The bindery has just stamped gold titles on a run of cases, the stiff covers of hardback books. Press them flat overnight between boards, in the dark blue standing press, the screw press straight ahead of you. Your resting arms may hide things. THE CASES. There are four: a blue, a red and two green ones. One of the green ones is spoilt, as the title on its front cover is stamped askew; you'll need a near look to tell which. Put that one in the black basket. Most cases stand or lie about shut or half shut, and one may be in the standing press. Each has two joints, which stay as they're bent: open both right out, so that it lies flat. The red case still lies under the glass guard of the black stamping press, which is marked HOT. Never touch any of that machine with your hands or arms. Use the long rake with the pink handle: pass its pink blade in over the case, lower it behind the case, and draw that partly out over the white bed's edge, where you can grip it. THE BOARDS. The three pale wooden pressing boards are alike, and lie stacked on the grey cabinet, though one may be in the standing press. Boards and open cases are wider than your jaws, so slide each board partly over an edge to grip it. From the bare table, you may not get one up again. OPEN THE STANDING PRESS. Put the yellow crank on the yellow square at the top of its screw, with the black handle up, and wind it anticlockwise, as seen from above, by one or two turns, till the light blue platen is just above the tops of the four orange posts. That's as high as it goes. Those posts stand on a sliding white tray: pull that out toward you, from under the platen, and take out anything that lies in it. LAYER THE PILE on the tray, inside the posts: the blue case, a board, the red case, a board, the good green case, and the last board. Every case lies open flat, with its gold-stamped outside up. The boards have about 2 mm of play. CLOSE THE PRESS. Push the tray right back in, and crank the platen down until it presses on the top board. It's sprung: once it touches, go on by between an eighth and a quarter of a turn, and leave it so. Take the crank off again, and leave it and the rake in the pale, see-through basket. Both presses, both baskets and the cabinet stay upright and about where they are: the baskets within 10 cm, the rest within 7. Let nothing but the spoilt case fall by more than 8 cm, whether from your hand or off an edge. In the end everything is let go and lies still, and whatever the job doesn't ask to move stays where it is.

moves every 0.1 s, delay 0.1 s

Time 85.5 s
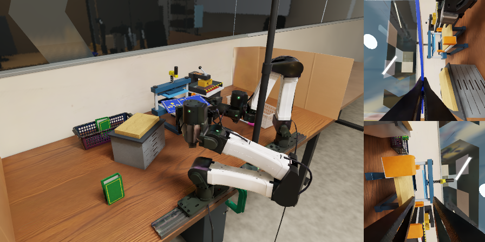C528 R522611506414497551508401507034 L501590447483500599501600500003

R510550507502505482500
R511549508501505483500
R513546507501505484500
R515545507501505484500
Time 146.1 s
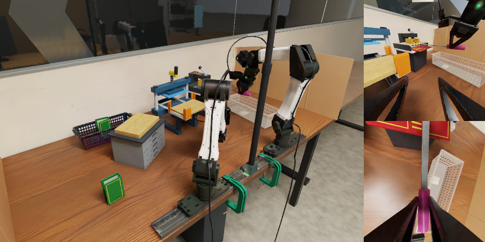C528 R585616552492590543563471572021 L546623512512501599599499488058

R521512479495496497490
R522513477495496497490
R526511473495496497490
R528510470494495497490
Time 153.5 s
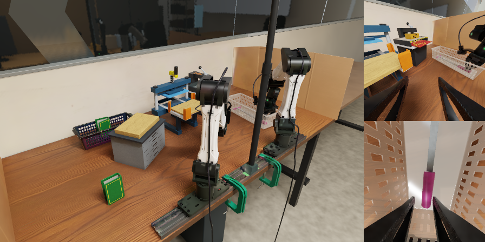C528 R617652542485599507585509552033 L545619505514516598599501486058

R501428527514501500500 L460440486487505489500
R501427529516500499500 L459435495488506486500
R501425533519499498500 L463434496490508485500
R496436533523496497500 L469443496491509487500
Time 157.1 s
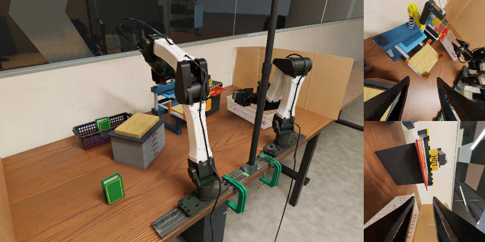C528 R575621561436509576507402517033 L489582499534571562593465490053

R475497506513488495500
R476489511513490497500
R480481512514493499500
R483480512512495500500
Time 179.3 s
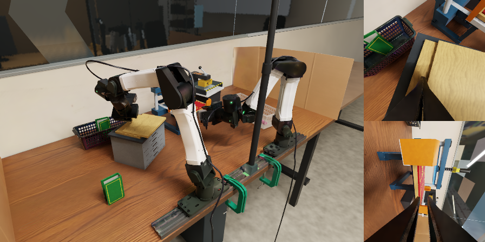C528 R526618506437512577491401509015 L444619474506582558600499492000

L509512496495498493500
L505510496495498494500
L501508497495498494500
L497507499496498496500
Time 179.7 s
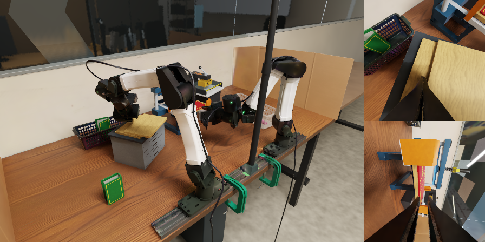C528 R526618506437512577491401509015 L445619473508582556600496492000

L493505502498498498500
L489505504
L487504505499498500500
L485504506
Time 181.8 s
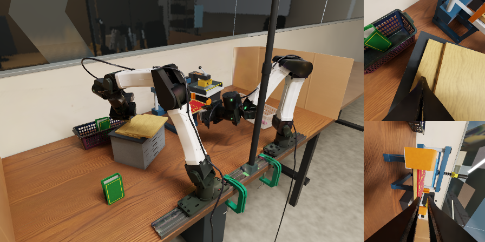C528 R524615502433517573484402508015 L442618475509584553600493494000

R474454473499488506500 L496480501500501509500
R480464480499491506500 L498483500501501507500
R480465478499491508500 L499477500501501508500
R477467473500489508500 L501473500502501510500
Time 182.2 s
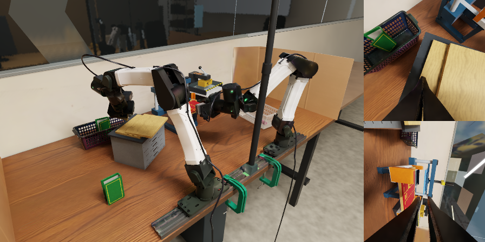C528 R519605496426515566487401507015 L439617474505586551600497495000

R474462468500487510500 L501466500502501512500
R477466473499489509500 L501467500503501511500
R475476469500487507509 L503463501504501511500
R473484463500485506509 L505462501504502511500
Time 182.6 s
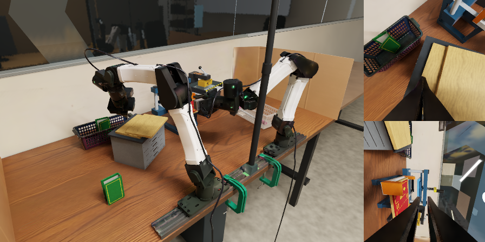C528 R513597489419509557493400506017 L439612475500586552600504495000

R469489457501484506500 L507460501504502511500
R470501457501484505500 L519459506505502506514
R472509459502484504500 L529460510505502501509
R475516461502485503500 L535461514506502498505
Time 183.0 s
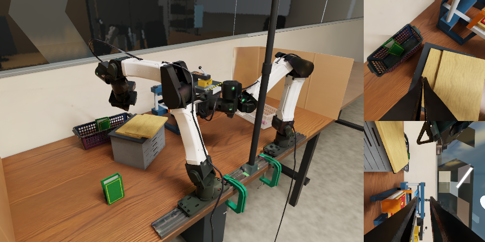C528 R506595478411504545499400506023 L442604476497585553599508493007

R478523464502486502500 L538465517506501495506
R480529466502488501500 L541468518507500492508
R482535468503489500500 L543470519507500489500
R487529476502491499500 L532473513506500492500
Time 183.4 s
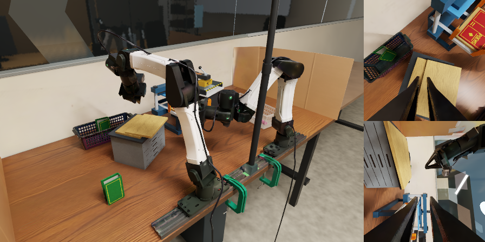C528 R500602468406499533503400505023 L453598482504584554600500492016

R488532479503492497505 L532473513507500492509
R488534480503493497505 L535474514506500490509
R485544478503492495500 L542474517506500488500
R488535481503493496500 L533476514506500491500
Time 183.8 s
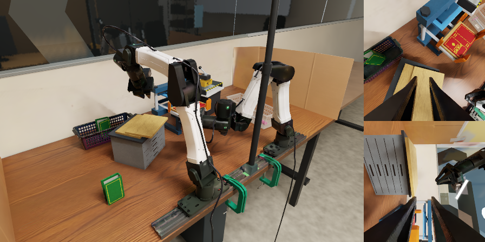C528 R497612463404500526500400502027 L463594486513582555599490491025

R484520488501495498500 L533478514506499490517
R479508493501497500500 L535476516506499490517
R475506496 L537474518507500489508
R479507497 L531476514507500491500
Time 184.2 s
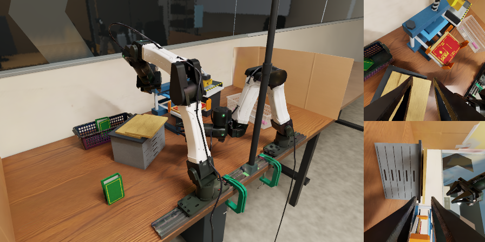C528 R493619460402504522496400500027 L473590492521579557598480491041

R482505502 L527480510505500491509
R483502504 L524482507504499492509
R483499505500501501500 L524483507504500493500
R485501504 L521485506503500494500
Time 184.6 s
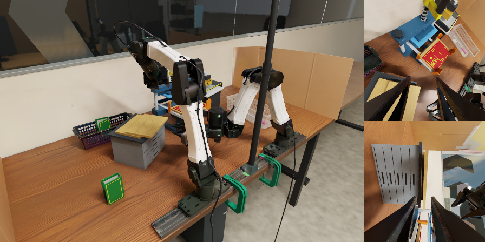C528 R489619460402503521497400500027 L481587496527576559596472491050

R487502504 L518485504504500495500
R488503503500501500500 L515485504504500496500
R488503504 L514487503503500497500
R488503503500501501500 L514487503504501497500
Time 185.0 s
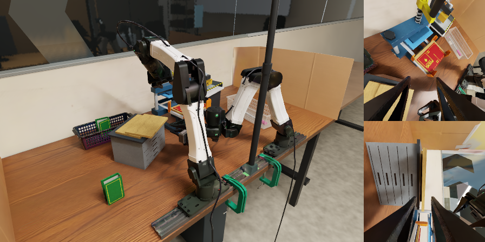C528 R488619461402503522497400500027 L485586498531574559594467492050

R488503504 L513487503504501497500
R488503503 L512487502504501498500
R490501503 L509488502504501499500
R491502502 L507488501504501500500
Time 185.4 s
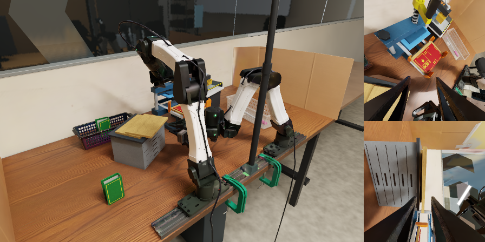C528 R486619461402503522497400500027 L487585499533574559593464493050

R492503502 L505488500504501500500
R492503502 L505489500504501500500
R492503502 L505489500504501500500
R494503502 L505490500504501500500
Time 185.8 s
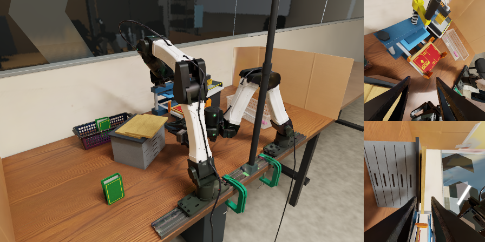C528 R485619462403502522498400500027 L488585499533573559593464493050

R496502501 L504491499504501501500
R498500500 L504492498503501501500
L504494497
L502498498
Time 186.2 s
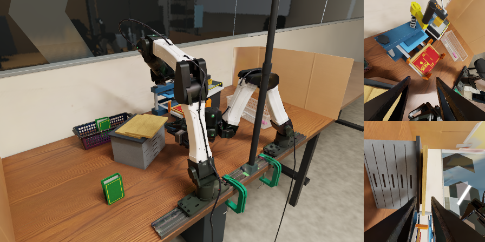C528 R484619462403502522498400500027 L488582499533572562593465491050

L501502499
L500504499
L500504499
L499503499
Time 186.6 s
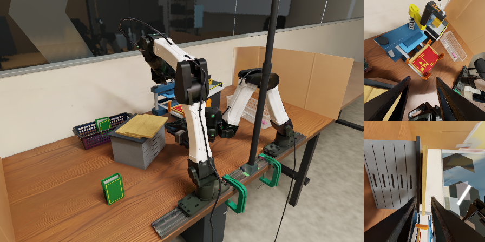C528 R484619462403502522498400500027 L489582499533571562593465491050

L499501500
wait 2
R496502499500499499500
R492504498500498498500
R489503499
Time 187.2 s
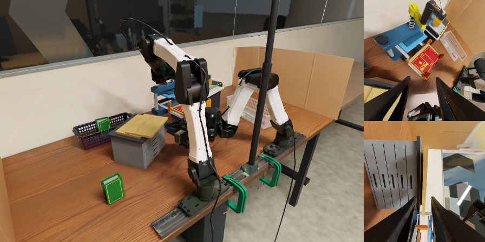C528 R483620462403503522497400500027 L489582499533571562593464491050

R488500500
R488499501
R488499502
R488500502
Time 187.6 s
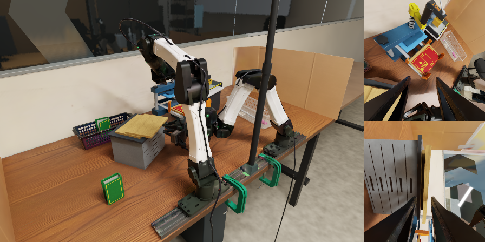C528 R479620462402504521496400500027 L489582499533571562593464491050

R490500503500501500500
R492499502
R493498502499501501500
R493497503
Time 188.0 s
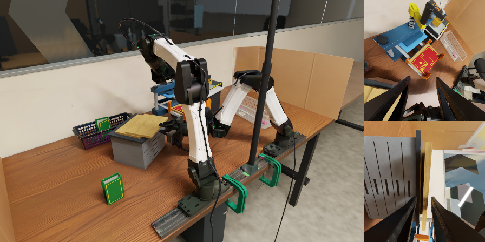C528 R476620463402504522496400500027 L489582499533571562593465491050

R493497504499501502500
R494497503
R497499501
hold
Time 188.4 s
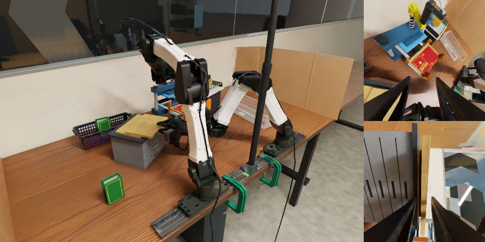C528 R474620465403503523497400500027 L489582499533571562593465491050

hold
hold
R500498500
R500498500
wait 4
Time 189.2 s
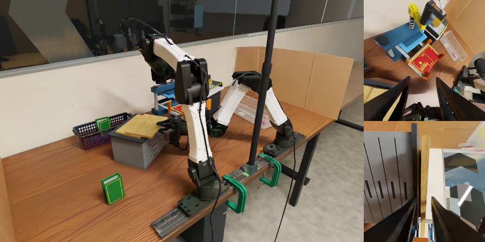C528 R473619464403503523497400500027 L489582499533571562593465491050

hold
R500503500500501499473
R500506500500501497473
R500495501500501497492
R500483501501501497492
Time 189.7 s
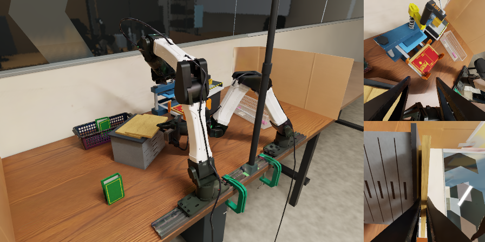C528 R473619464403503523497400500009 L489582499533571562593465491050

R503472501501502498492
R505461502
R513449511500505503492
R519437521499508507492
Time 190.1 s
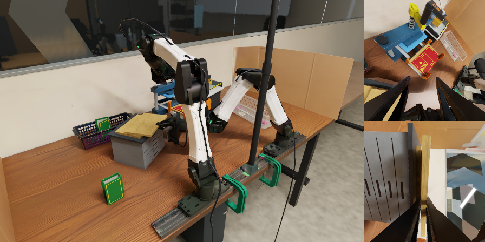C528 R473617464403509523491400500009 L489582499533571562593465491050

R528441530499510509492
R535457537499512507492
R539479539500513504492
R531489529500510502492
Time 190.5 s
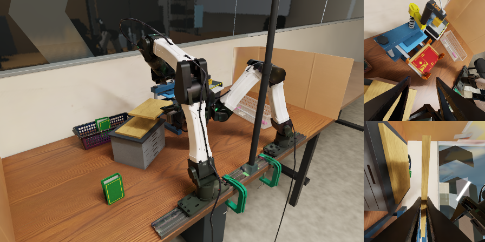C528 R479602472405502530498400501009 L489582499533571562593465491050

R531489528500510501492
R535486531500510502492
R540485536500512502492
R531486528500510502492
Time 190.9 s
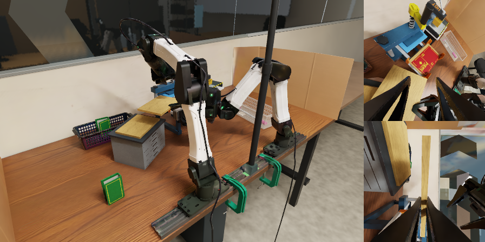C528 R488602481408503538497400501009 L489582499533571562593465491050

R531490527500510501492
R534495529500510499492
R540498535501511498492
R532495527500509499492
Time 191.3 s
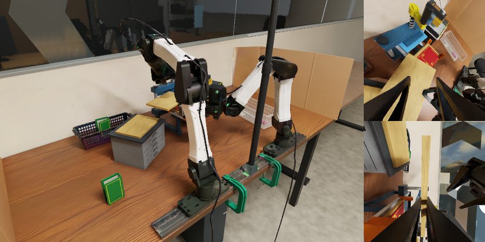C528 R496601489412504546497400501009 L489582499533571562593465491050

R532494526500509499492
R534494527500508500492
R539493532500510501492
R540489533500510503492
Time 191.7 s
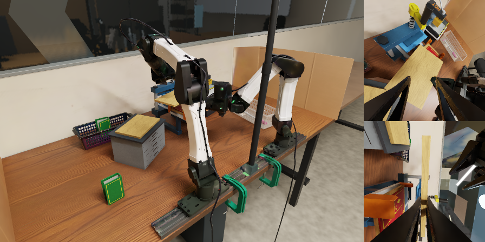C528 R504601498416505554495400501009 L489582499533571562593465491050

R539487532500509504492
R538486532500509505492
R529500525500507504492
R520512517500505503492
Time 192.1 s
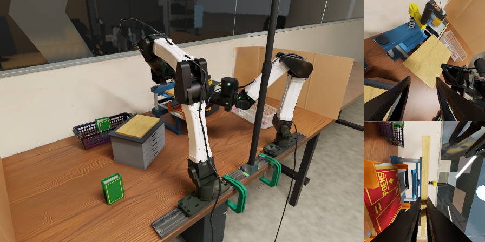C528 R514597509422501562500400501009 L489582499533571562593465491050

R514521511500503500492
R508528507500502497492
R506527503500501495492
R505523501499501495492
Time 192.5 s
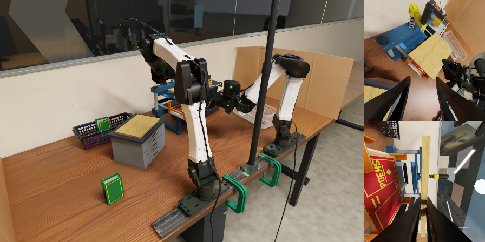C528 R517601514425498566503400501009 L489582499533571562593465491050

R505519501500501496492
R506516501
R506517501500501497492
R507517501500501496492
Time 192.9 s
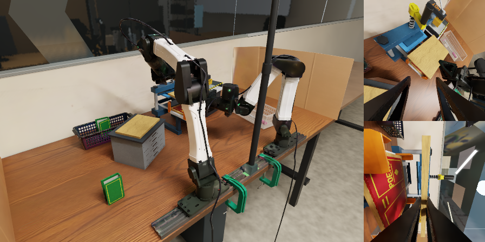C528 R517605514425500566501400501009 L489582499533571562593465491050

R506516502500501497492
R507513502
R507511501500501497492
R507508500
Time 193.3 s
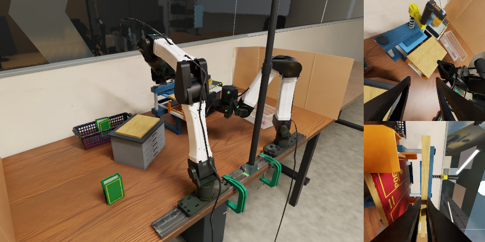C528 R517608515425501566500400501009 L489582499533571562593465491050

R507507500
R507507499
R507507500
R505504500
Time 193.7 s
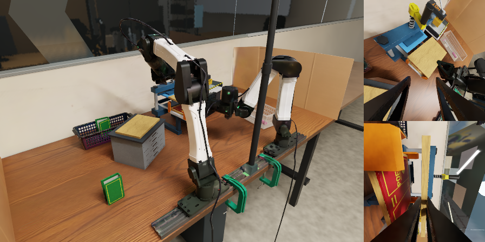C528 R517609514425502566499400502009 L489582499533571562593465491050

R503500500
R502499499
R502498499
R501497499
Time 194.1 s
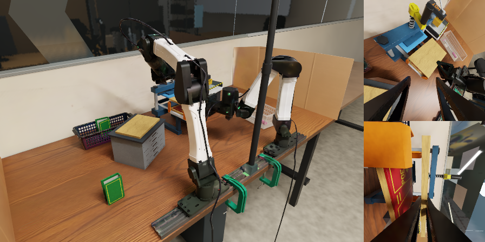C528 R518610514425503566498400502009 L489582499533571562593465491050

R500496499
R500496499
R500496499
R500497499
R500498500
